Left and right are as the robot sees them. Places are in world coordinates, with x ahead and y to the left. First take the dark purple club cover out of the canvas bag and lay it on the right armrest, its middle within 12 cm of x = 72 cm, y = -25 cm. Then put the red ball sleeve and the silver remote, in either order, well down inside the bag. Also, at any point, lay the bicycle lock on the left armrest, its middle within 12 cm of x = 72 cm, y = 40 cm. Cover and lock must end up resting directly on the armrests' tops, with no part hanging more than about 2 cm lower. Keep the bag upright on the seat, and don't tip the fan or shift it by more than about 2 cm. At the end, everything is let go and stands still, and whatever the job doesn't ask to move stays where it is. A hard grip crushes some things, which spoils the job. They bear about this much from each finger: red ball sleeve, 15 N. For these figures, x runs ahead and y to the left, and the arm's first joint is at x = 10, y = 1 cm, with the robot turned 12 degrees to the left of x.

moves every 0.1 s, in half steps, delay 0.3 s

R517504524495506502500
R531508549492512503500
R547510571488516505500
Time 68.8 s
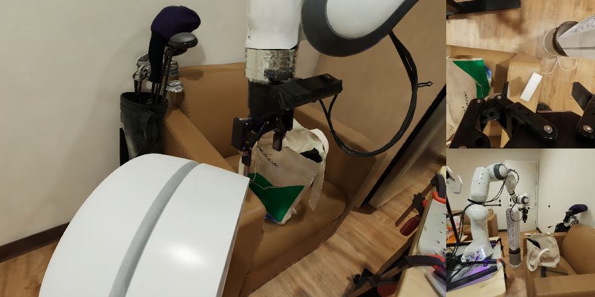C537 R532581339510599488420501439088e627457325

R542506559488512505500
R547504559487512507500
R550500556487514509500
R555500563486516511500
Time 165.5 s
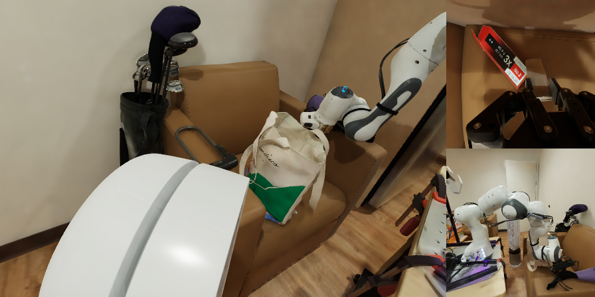C537 R613659457496596526557524421030e664510393

R476534539510512507490
R471528535512508508490
R469522531511502510490
R466516528510496512490
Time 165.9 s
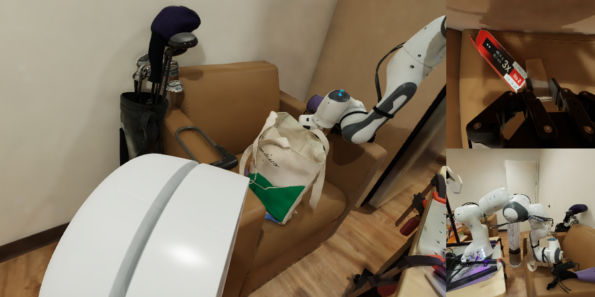C537 R613663459497596527554524419030e663514393

R465514525509492513490
R465512521509490513490
R464512518507486513490
R466512514507486513490
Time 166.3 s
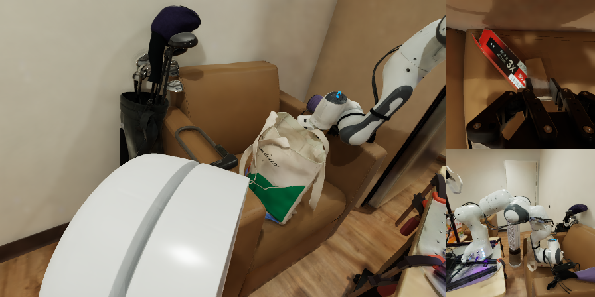C537 R611664461496596529553526420030e662516393

R466512514506486514490
R464510513506486514490
R466510514505488516490
R466510514505490516490
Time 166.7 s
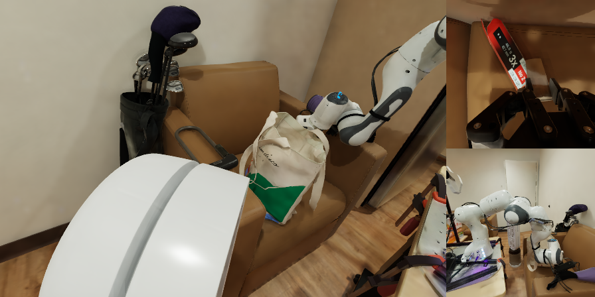C537 R608664461492595530556529422030e662517393

R467512517505492516490
R467512517505494516490
R471512517504494515490
R470512516504496513490
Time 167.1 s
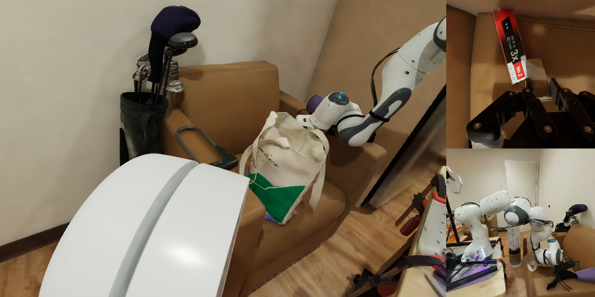C537 R605663461487595530558532425030e662518393

R470512516503498513490
R470512514503500513490
R475512514503500513490
R479514514504500511490
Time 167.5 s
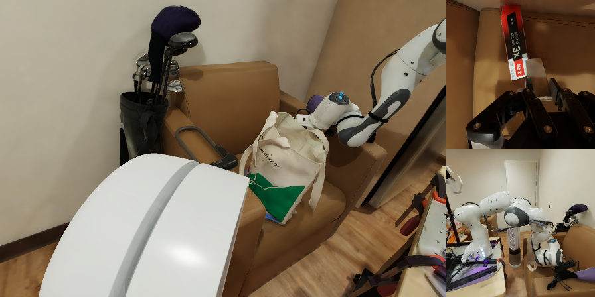C537 R603663462484594530558534426030e662519393

R484514514504500511490
R485514513502500510490
R485514513502500510490
R488512510503500508490
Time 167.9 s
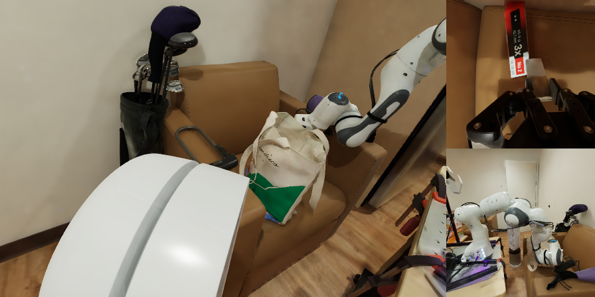C537 R601663462483594530558534426030e662520393

R491512509
R495508506
R499500506
R500494504
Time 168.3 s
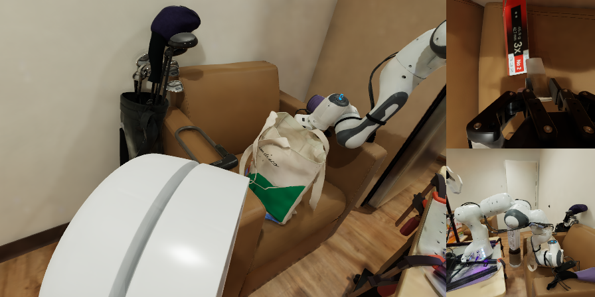C537 R600664463480593531557537426030e662522394

R501492503
R503492499
R502494496
R502494496
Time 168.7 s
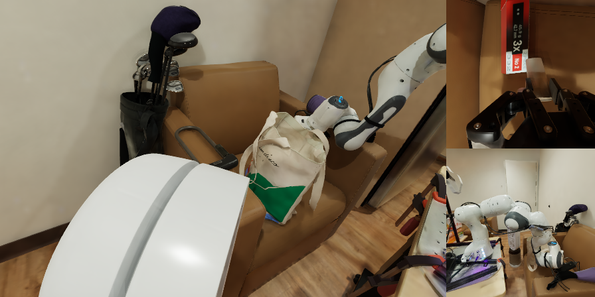C537 R599665464478592531556538427030e662525394

R502494496
R502494496
R502494496
R502496496
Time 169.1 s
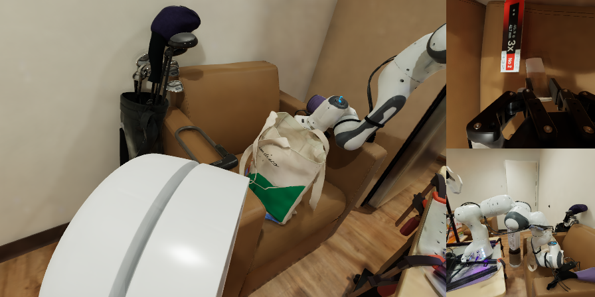C537 R599665464478592532556538427030e662525394

R503496495
R504498493
R504500493
R503500495
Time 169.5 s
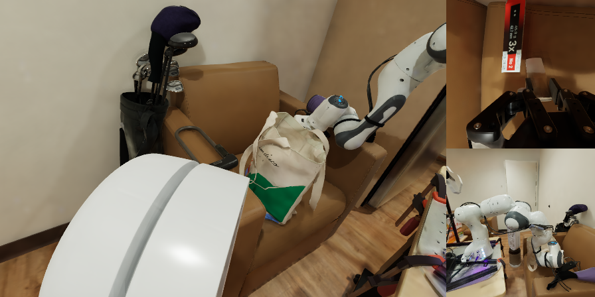C537 R599665464479592532556538427030e662524394

hold
hold
hold
hold
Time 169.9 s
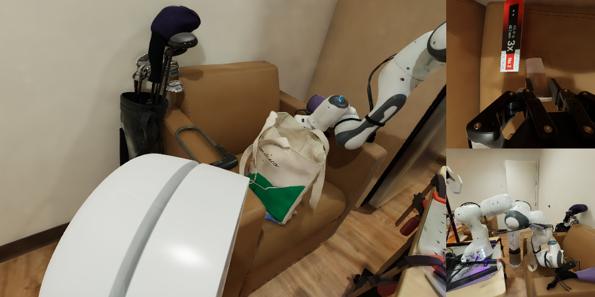C537 R599664463479593532556538427030e662523393

hold
R498490504497512505490
R496478507497526510490
R495470511497536514490
R494466513496540516490
R495468515496542516490
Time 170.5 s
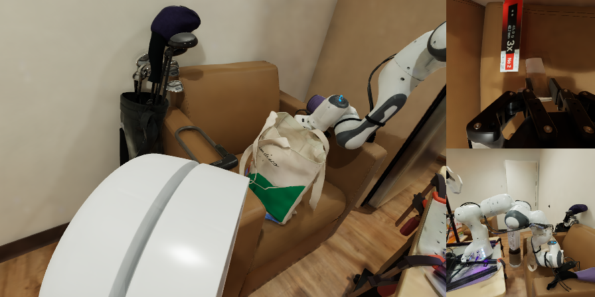C537 R599664463479593532554538425030e661523393

R495470515496542516490
R494474517496542516490
R494478517496542516490
R495480520496542516490
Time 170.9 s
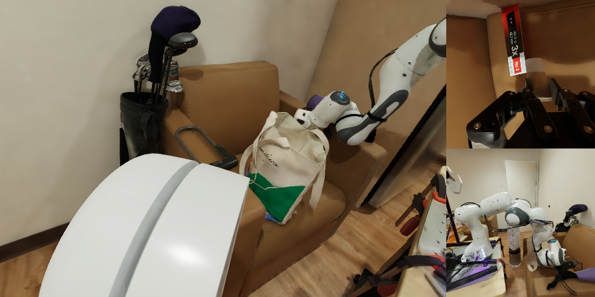C537 R599659466478591535534540415030e660520393

R495484524498542517490
R495486529499544515490
R495488533499544515490
R494492539499544515490
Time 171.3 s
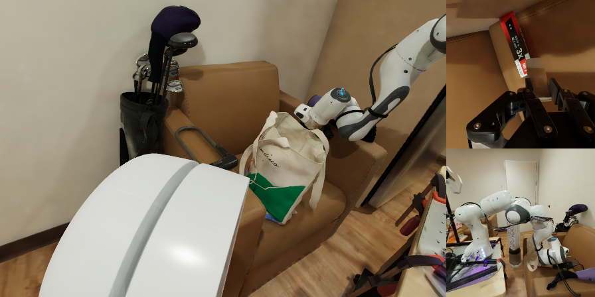C537 R598656468479590537510540409030e659518393

R494496544500544513490
R493498546500544513490
R493502546500546513490
R490506547500546513490
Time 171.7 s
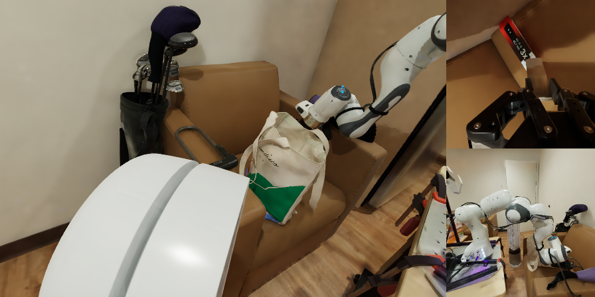C537 R598653470479589540486537408030e659516393

R490510547500546513490
R489514548500546513490
R489520548500546513490
R489526548499546515490
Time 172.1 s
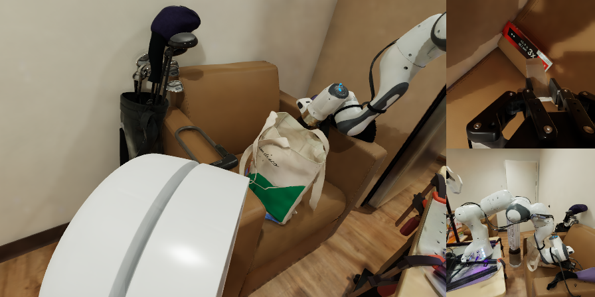C537 R598651475481588543464534413030e658517393

R487532549499548515490
R487538549500548518490
R486544551500548518490
R481554551501546516490
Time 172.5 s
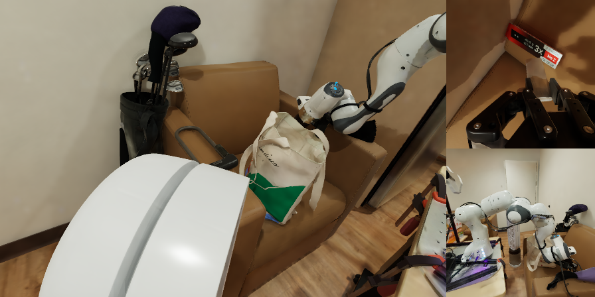C537 R597651480485587546443530423030e657518393

R479562550501544516490
R479568543503534513490
R482570536503526508490
R487560530502518505490
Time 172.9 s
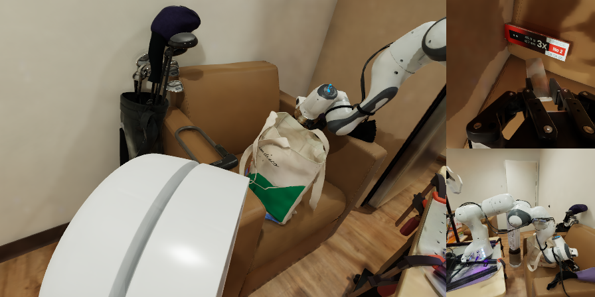C537 R596653485487586549426524438030e656524392

R492554525503512504490
R496548522503510504490
R499544520504508502490
R498538517502506501490
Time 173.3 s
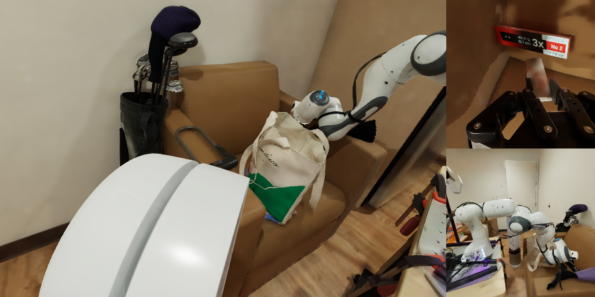C537 R592660487489586550419521446030e653533392

R499538515
R500538513
R501540512
R502536510
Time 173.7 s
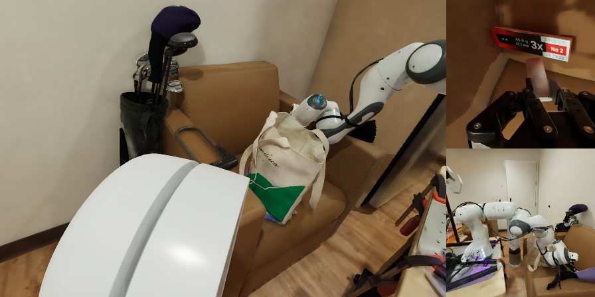C537 R592663488488585551418521447030e652538391

R502532510
R502526510
R504522511
R504522511
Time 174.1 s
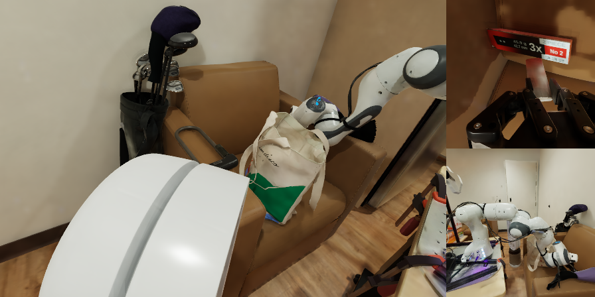C537 R591666488488585552417520448030e652540390

R504522509
R504520509
R504512509
R504504509
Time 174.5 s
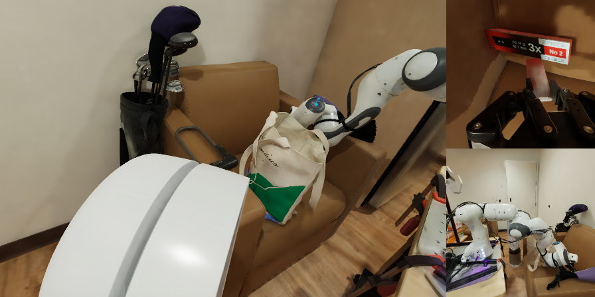C537 R591667488488585552417520448030e652542390

R503498508
R502496505
R502496501
hold
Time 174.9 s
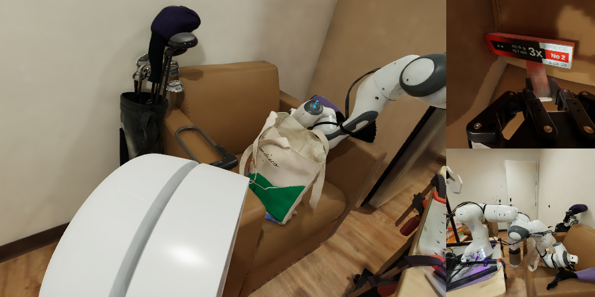C537 R592669489489585552417521449030e652545389

R502498496
R502498496
R502498496
R502498496
R502498496
R502498496
R502498496
R502498496
R502498496
R502498496
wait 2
R500496500
hold
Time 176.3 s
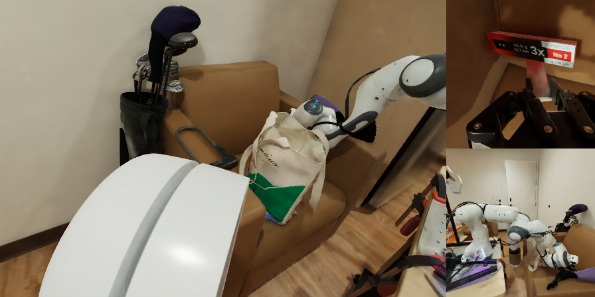C537 R592669490490585552417521449030e652546389

hold
hold
hold
hold
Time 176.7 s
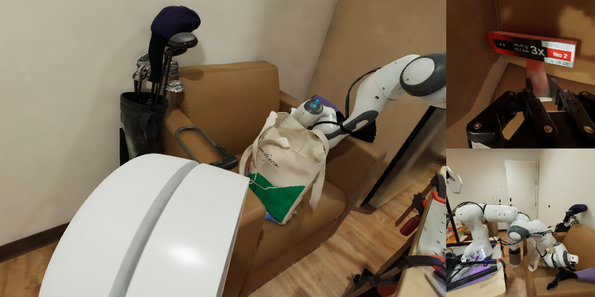C537 R592669489490585552417521449030e652545389

R505502498500502500490
R511504496497504501490
R511504496
R514504494497506501490
R514504489495508502490
R514504489495508502490
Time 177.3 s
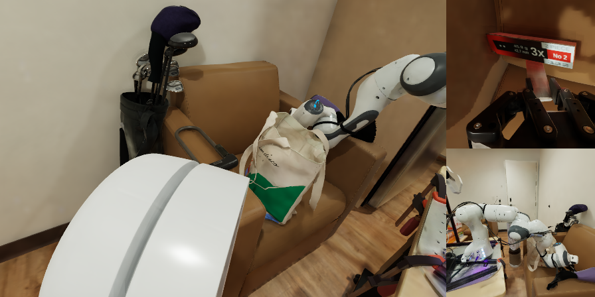C537 R592669489490585551417521449030e652545389

R516504486493510501490
R518504482492510503490
R517504484493510501490
R518504482490510502490
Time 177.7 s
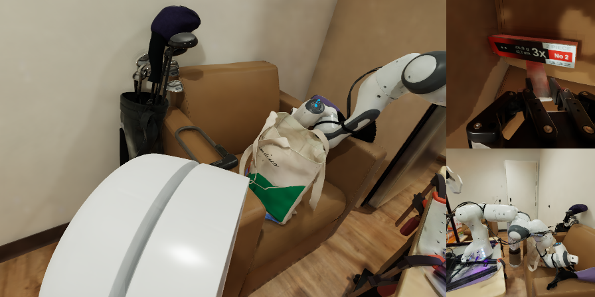C537 R593669489490586550416520450030e653544389

R520504479490510502490
R519504480491508500490e496478504
R517504479491508500490e496476504
R518504478491506500490
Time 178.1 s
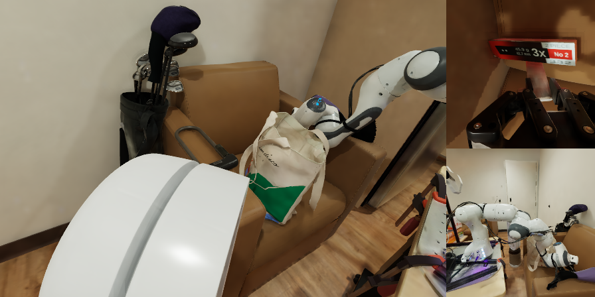C537 R594668487490587549414517451030e654541390

R514504480494504499490
R515504479494504499490
R515504479493504501490
R513502482495504502490
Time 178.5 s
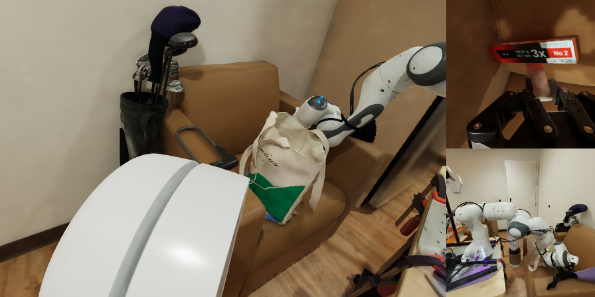C537 R596668485491588546413515454030e654538391

R513500482495504502490
R513496484495504502490
R507496486496504503490
R507494486496504503490
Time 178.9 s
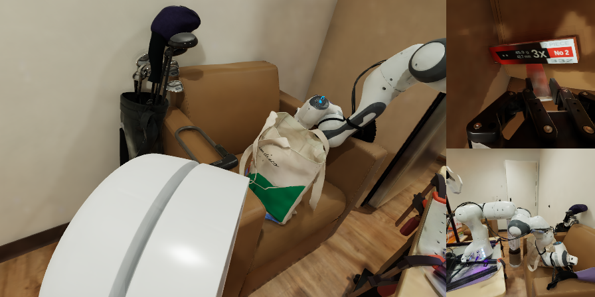C537 R598668483492590544412514454030e655536391

R508494484496506504490
R506494487496506504490
R507494486496504503490
R507494486495504502490e493478501
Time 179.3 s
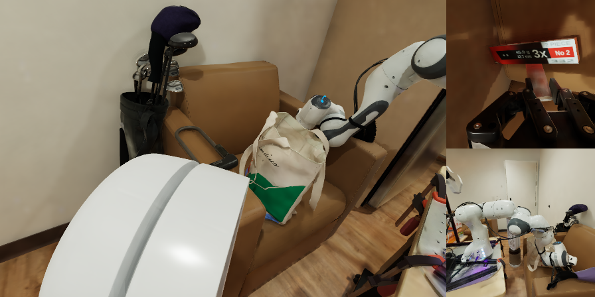C537 R600668481492590542412514454030e656534392

R504494487496504503490
R504494487496504503490
R501492485497502501490
R499494488
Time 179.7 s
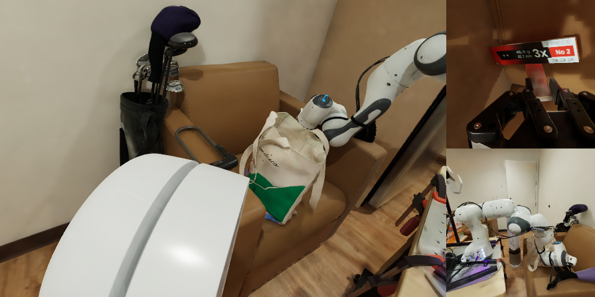C537 R601667479493591540411513455030e657532392

R499494488497502501490
R500494487495502502490
R499494488
R504494488
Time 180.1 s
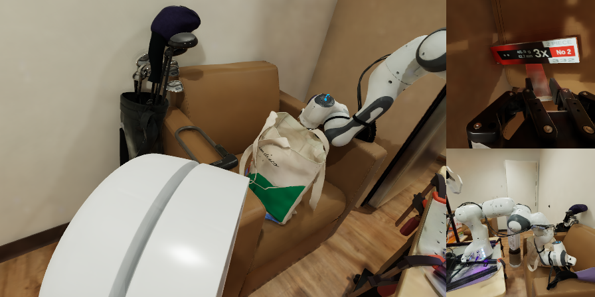C537 R603667477493592538411512456030e657529393

R506494487495500502490
R504494491
R507494490495500502490
R506494487493500501490
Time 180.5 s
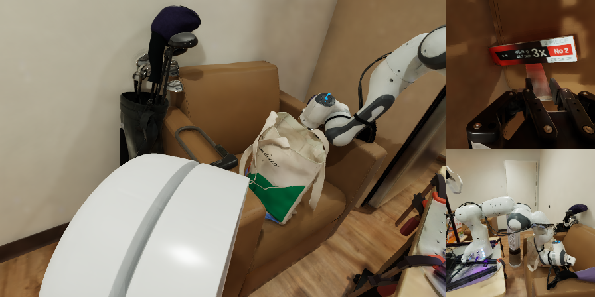C537 R603667475494593537411511456030e657527393

R504496488493498501490
R501496494
R498496499
R496496503
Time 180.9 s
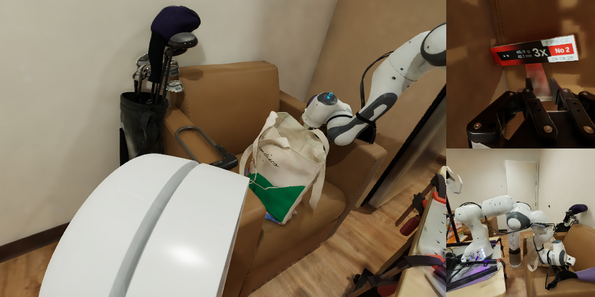C537 R605666473494594535411510456030e658526393

R495498502
R495498502
R496498503
R498498504
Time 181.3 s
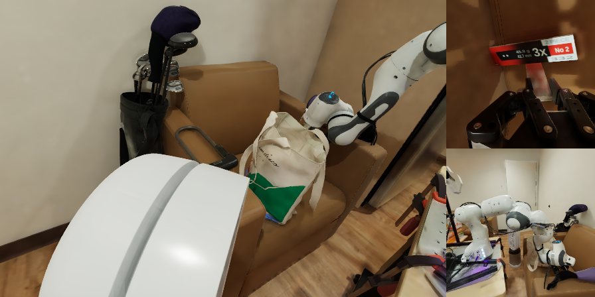C537 R605666472493594533411509456030e659525393

R500498504
R500500504
hold
hold
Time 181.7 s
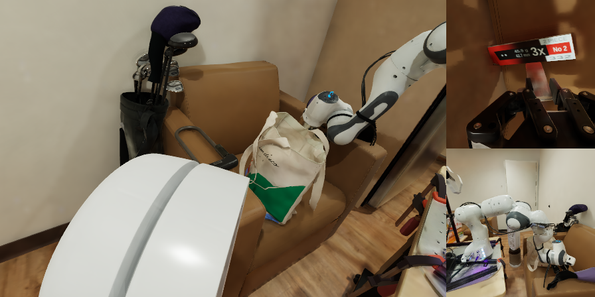C537 R605666472493594532411509455030e659525393

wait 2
R502502505505492494490
R503502508510482485490
R507504513513476478490
R507504517516474472490
R509504522515480474490
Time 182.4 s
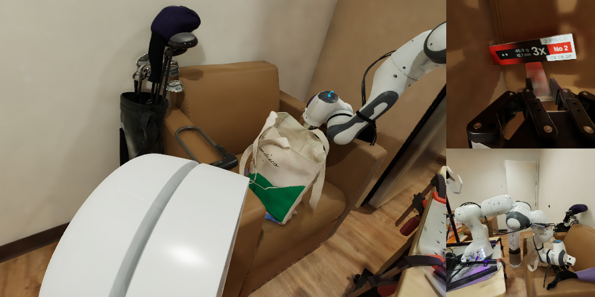C537 R605666472493594532412510454030e659525393

R513506524516486477490
R517504520513496484490
R518504513509506491490
R518502509504518500490
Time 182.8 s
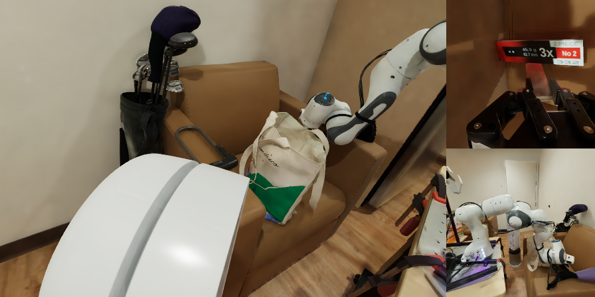C537 R606666473500593536418521446030e656524393

R517500506502524505490
R515496501500528509490
R514496498499530511490
R511496496498524508490
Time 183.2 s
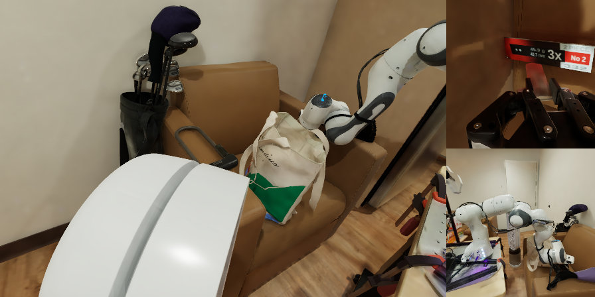C537 R609667474505592538418525448030e654525392

R505496494499516506490
R502496492498510504490
R500498491499508502490
R500498491499506502490
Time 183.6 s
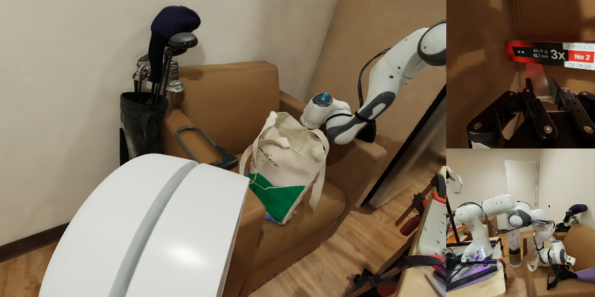C537 R611667475505593537412522457030e655524392

R499498493
R499498493
R498498495
R500498496
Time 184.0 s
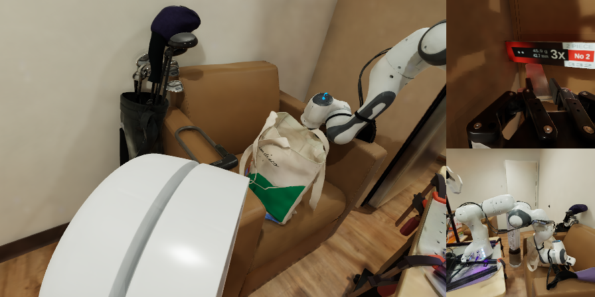C537 R611667475505593536411521459030e655524392

hold
hold
hold
hold
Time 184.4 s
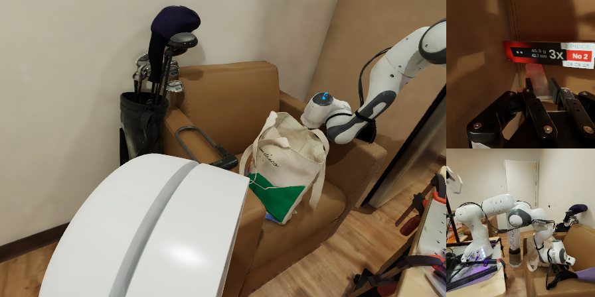C537 R611667474505593536410520461030e655523392

hold
R499476506501492498490
R496450507497484496490
R495426506496474496490
R496410504494468495490
R497406496494464495490
R499406488493462492490
